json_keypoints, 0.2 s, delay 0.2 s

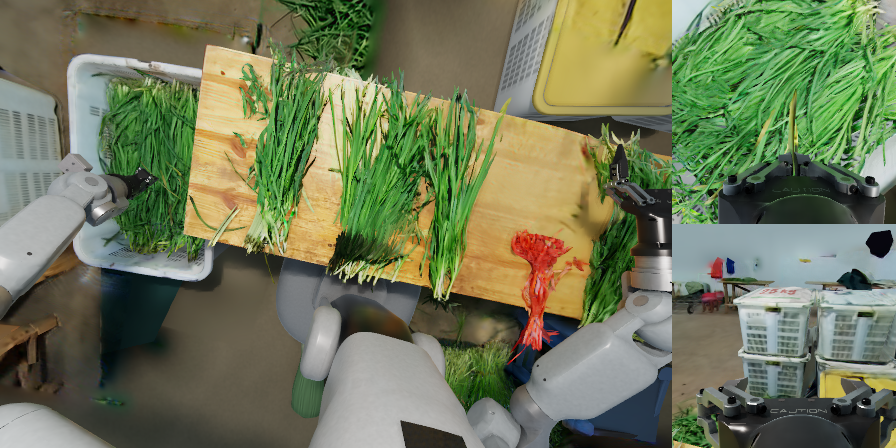R 541 -318 206, 92 28 -26, 29 -96 2, 101. L 165 682 -138, 6 11 -99, 86 -51 0, 5. Camera 345 174 723, -18 -4 -98, 29 -96 -1
{"right": {"points": [430.1, -351.1, 237.4, 523.3, -259.7, 205.3, 558.8, -375.4, 207.2]}, "left": {"points": [157.1, 668.8, -19.4, 175.2, 676.1, -138.5, 153.9, 688.6, -138.4]}}

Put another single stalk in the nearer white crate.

{"left": {"points": [146.9, 675.9, -71.9, 163.3, 686.0, -190.9, 143.4, 697.4, -190.5]}}
